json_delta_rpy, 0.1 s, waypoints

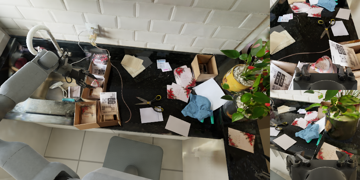R 283 -577 400, 70 39 -60, 46 -89 -3, 89. L 506 329 360, 11 -65 -76, -98 -21 4, 64. Camera 173 0 1198, 38 9 -92, 22 -97 0

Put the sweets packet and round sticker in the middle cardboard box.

{"left": {"position": {"x": -7.3, "y": 11.5, "z": -17.2}, "rotation": {"roll": 0.3, "pitch": 0.5, "yaw": 0.3}, "grip": 0.53}}
